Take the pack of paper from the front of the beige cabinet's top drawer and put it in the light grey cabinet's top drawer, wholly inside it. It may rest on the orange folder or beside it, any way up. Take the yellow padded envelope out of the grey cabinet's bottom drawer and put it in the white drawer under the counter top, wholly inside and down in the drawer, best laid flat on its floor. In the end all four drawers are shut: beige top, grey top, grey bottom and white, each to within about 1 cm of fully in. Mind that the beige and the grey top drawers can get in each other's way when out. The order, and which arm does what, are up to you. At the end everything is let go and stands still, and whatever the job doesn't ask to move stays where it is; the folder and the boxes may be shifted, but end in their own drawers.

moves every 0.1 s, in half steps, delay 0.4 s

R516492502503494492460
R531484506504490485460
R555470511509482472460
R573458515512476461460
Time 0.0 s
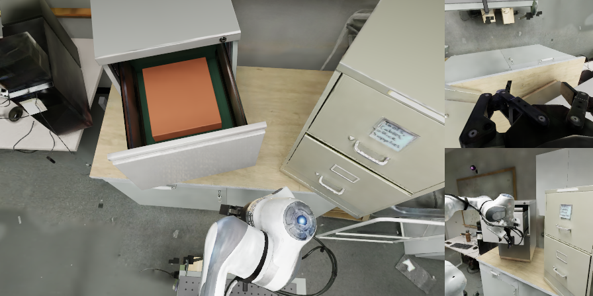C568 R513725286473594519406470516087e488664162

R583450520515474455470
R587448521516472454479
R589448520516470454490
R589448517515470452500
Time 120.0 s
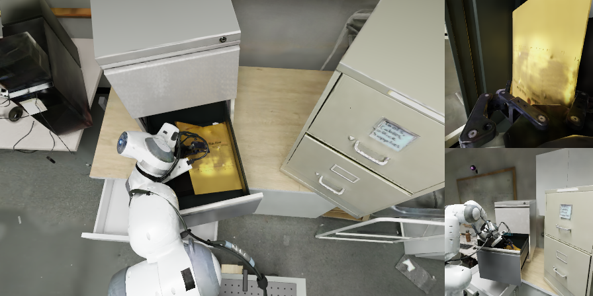C568 R482776350562577516425564483088e474664242

R511478497497504494500
R507484499
R501490499
R499496499
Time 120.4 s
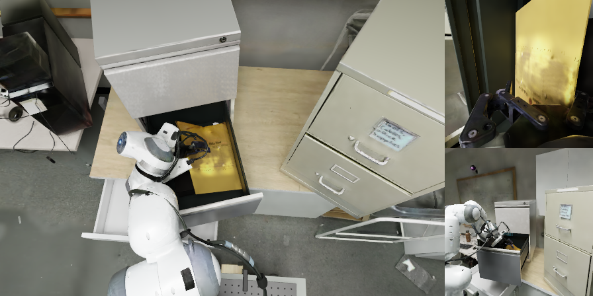C568 R483775350563576516426565483088e474664242

hold
hold
hold
hold
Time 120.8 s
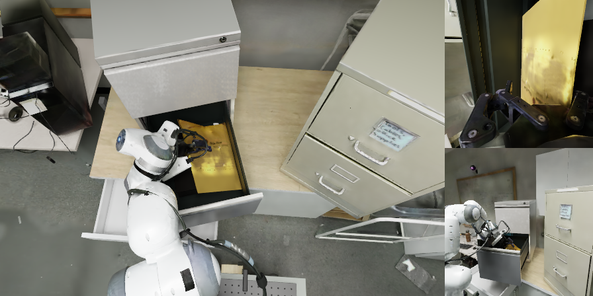C568 R484773351566574515427567485088e474664242

R500502497499500501460
R500502497499500501460
R500502497501500501460
R500502497501502501460
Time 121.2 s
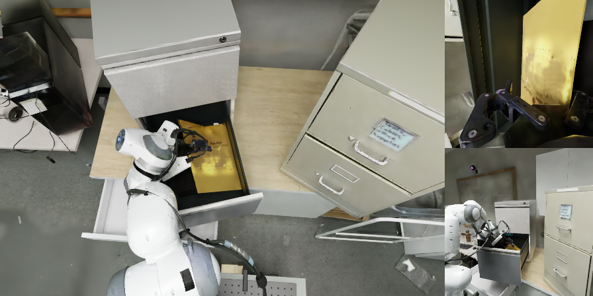C568 R484772351566574515428567484088e474664242

R500502497501502501460
R500502497501502501460
R499502499501502501460
R497502497501502501464
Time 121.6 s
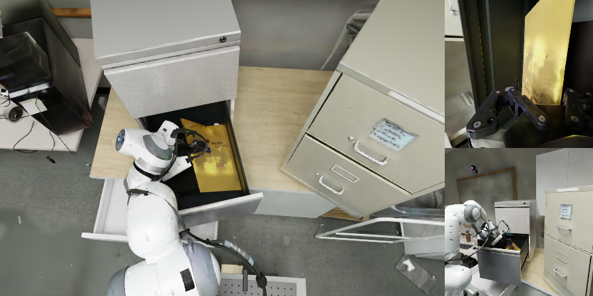C568 R484772351566574515428567483060e474664242

R497502497501500501474
R497502497501500501483
R499502499500500500488
R499502499500500500488
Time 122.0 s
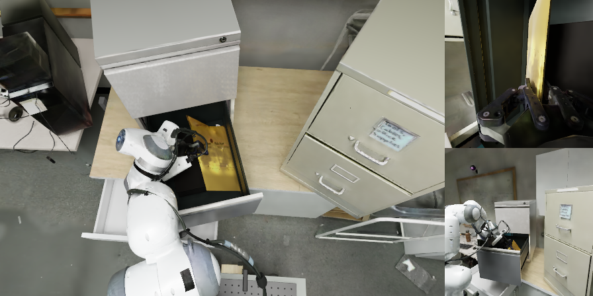C568 R484772351566574515428567483022e474664242

R499502499500500500488
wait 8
R493486484500500503490
R489474469
R484460452
R481450437500500506490
R479440429498500507490
R479436429497500506490
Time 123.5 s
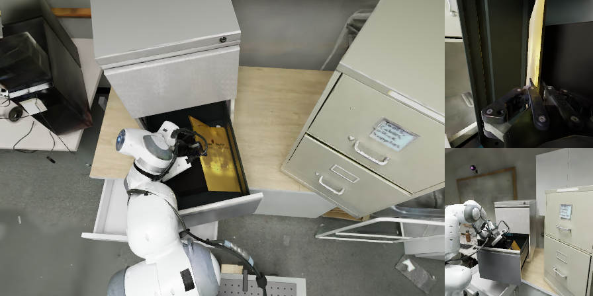C568 R484772350566574514428567484012e474664242

R476426437
R474420450
R475414463
R476410473
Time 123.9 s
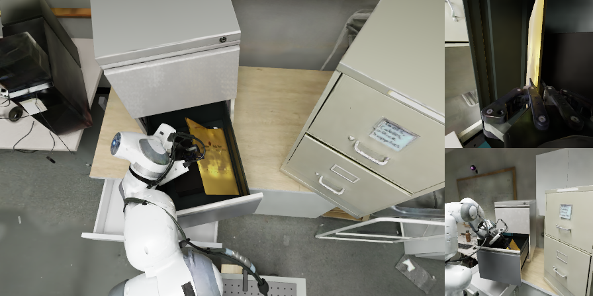C568 R481767345564576515426566484012e475660236

R478396480
R476380487
R476360493
R477348494
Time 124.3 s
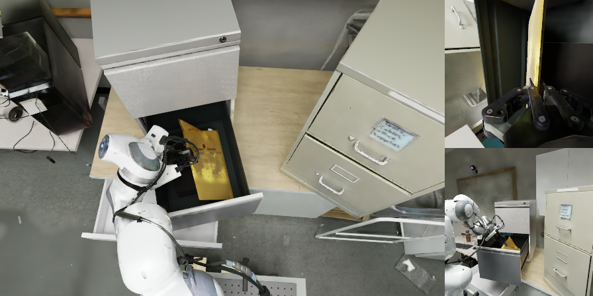C568 R476757338563577515425564485012e477657228

R480342494
R482342495
R503346497
R523352500
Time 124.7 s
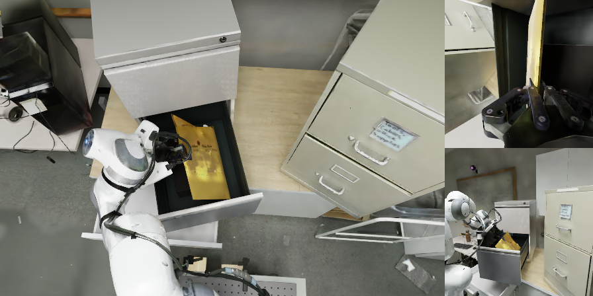C568 R472741336563576515425565485012e478655222

R552362505
R573370507
R579388507
R575404508
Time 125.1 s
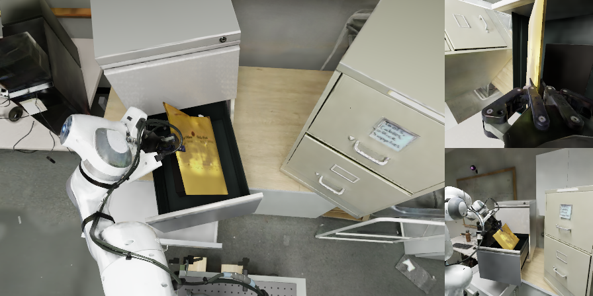C568 R471719335563576516425565485012e479654218

R549434505
R527460505
R513478504
R508486503
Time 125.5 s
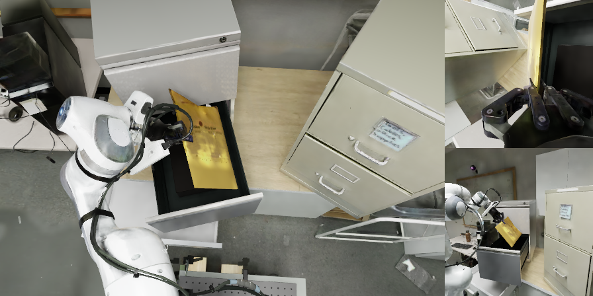C568 R480701336563576515425564485012e481654215

R508488503
R508488503
R507488504
R506490506
